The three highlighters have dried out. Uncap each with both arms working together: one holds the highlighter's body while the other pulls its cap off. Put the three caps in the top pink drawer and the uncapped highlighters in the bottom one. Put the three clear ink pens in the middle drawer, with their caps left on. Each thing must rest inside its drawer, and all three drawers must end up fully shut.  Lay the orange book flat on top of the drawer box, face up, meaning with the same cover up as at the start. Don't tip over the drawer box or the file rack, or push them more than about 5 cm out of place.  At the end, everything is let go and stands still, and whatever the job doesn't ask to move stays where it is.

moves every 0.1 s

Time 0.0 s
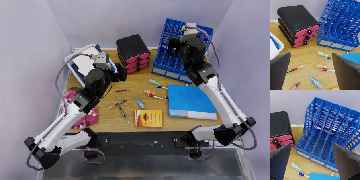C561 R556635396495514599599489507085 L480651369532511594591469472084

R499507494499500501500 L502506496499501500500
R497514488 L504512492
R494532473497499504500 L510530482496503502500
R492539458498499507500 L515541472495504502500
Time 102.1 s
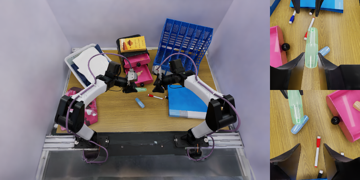C561 R529704369419557511517506598045 L505700364591542503503500400025

R470493482508483512500
R476493485505488509500
R484496487502491507500
R491499487500493506500
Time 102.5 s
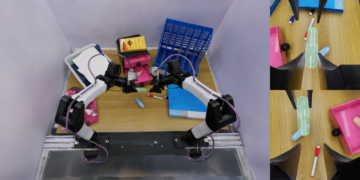C561 R523702368414551507507498600045 L505700364591542503503500400025

R493500486498494505500
R494501485498494504500
R494501485497494504500
R495501487498494504500
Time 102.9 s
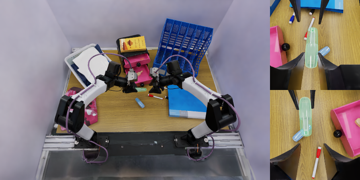C561 R522702367414550505506499600045 L505700364591542503503500400025

R496499490499495503500
R497498494500497502500
R499498498
R500498499
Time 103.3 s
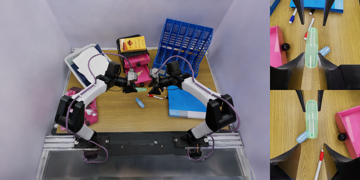C561 R521702364412548501502501600045 L505700364591542503503500400025

hold
hold
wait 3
R494500501500501498500
R488502502
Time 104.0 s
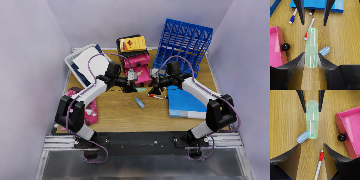C561 R520702364412547500501501600045 L505700364591542503503500400025

R478502502500501497500
R472502506501502497500
R475503510501503497500
R478502513500504498500
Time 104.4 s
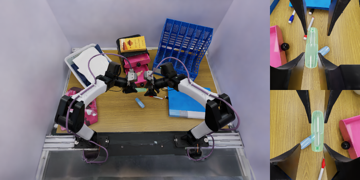C561 R514703362413549498498500600045 L505700364591542503503499400025

R485500513500504499500
R490498513500504499500
R493498513500504499460
R494498513501504499460
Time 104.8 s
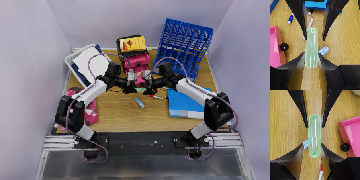C561 R512703363413550500500499600029 L505700363591542502503498400025

R494498510500503500467
R494499506498502500478 L500499503
R494499505499501500478 L500499503
R495498504499501500478 L501499502
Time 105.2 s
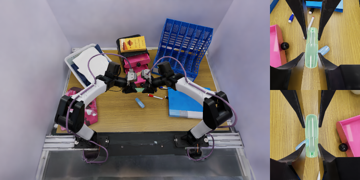C561 R511703364413550501501500600023 L505700364591542503504499400026

R504497502 L495498501
R512497501 L488498501
R525497500 L475499501
R538497499 L465500499499500501490
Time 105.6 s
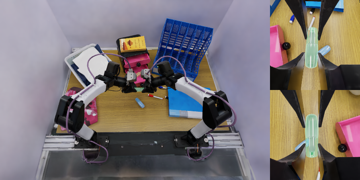C561 R511703365413550501501500600023 L504700365591542503503500400026

R549498496 L455501498
R560500496 L447504497497498504490
R546500489 L461502492497500502490
R530503482499495500490 L479498484497505500490
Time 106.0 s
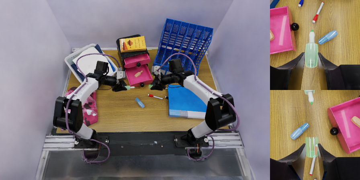C561 R525701369414550506506499600023 L488703369589545509510501401026

R517505481499494500490 L493492482498506498490
R512504484499496501490 L499489484498506496490
R510503487499497501490 L502487486498505496490
R509502488 L503486488498504495490
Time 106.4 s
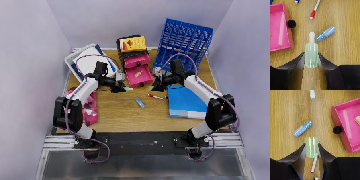C561 R526701367414550503503499600023 L487704367588547507507502400026

R509503488 L503486488497504495490
R509503489 L503486488497504495490
R508502490 L503487490498503496490
R504502493 L502490493498502497490
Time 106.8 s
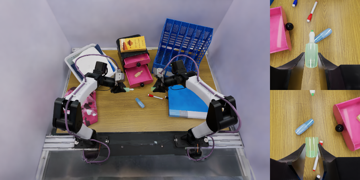C561 R528702365413550502502500600023 L488701365590544505505500400026

R501502496 L501494496
R500502498 L501498498
hold
L499503501
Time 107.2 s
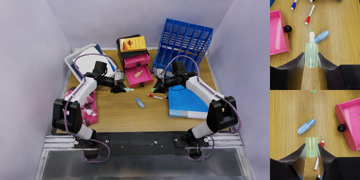C561 R529702364413550501501500600023 L488700364590543503504499400026

L499503501
L500503501
L500503501
L500503501
L500502501
L500502501
L500502501
R495494506501503501490 L500502501
R490488512501506501490 L500502501
R477471526502513504490 L500502501
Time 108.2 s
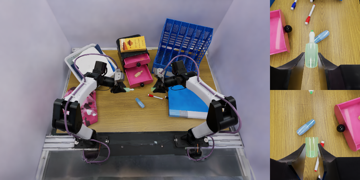C561 R528701365413549502504502600023 L488700364590543503504499400026

R466456540503520506490 L500502501
R455439553506527507490 L500502501
R451426565508532509490 L500502501
R452429576506540508490 L499502501
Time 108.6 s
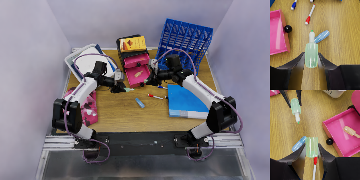C561 R515687374412544519521500598023 L488700364590543503504499400026

R456440584502546507490 L499502501
R470467590496554501490 L499502501
R484487592492559497490 L500502500
R502509590489561492490
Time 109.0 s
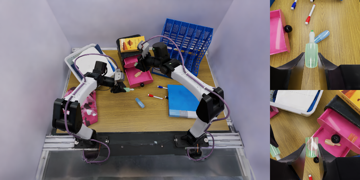C561 R503677397427545551558503581023 L488700364590543503504499400026

R515525584485561488490
R522534572485556486490
R524536560486550486490
R521537541490536489490
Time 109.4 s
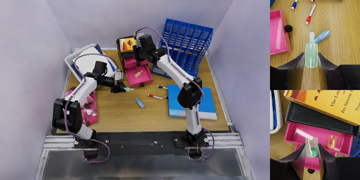C561 R504687419461560569588504547023 L488700364590543504504500400026

R516536527495524492490
R512529516498515495490
R507516516502510497490
R505510514503508498490
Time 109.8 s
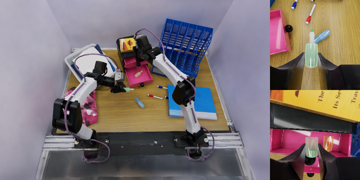C561 R506694422471566569593502537023 L488700364590543504504500400026

R503511513503507498490
R503510511503506498515
R503509510503506498515
R503509509503505498514
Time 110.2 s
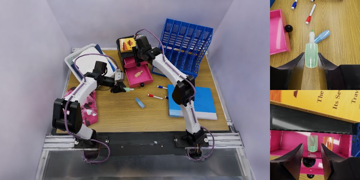C561 R506695423472566570593502535036 L488700364590543504504500400026

R502506509503505498500
R503497505503505498500
R504487499502504498500
R509468484501502498500
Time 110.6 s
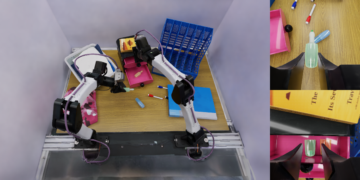C561 R507697425476565572595500532037 L488700364590543504504500400026

R512451471500500497500
R519444450499496492500
R527436432499492488500
R532443416500488485500
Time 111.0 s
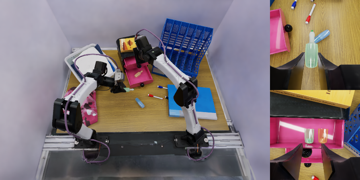C561 R510692417479569569594496533037 L488700364590543504504499400026

R536460407500486482500
R529492409501486488500
R520516415502487494500
R508535425505489503500
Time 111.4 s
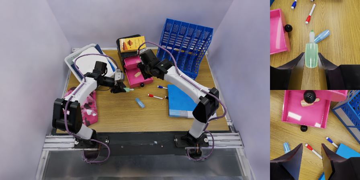C561 R520691383479575562587485547037 L488700364590543504504499400026

R496536437509490511500
R486532444512492518500 L502501510501497502490
R481528448513493523500 L503502519503494504490
R477528456513495524505 L508505544506486510490
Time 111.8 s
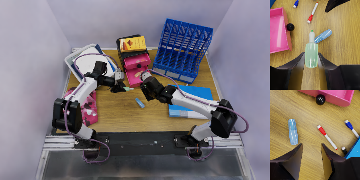C561 R522711360468573561582489557038 L487701367589545507508500400026

R475532463512496524505 L513508566508479515490
R473529482510499521500 L522511583510475518490
R472527496509500517500 L526510594512472518490
R474512509508502514500 L528512582512476513490
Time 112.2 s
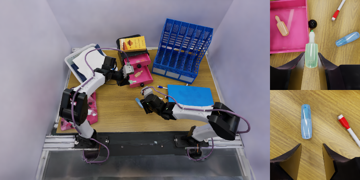C561 R518727350458566562580495559042 L494708385577559524525507403026

R477506511507502511500 L529514567510481509490
R483495509506501509500 L523510546508488505490
R488489507505501508500 L520503534507492502490
R492489504504501506500 L514492525508495500490
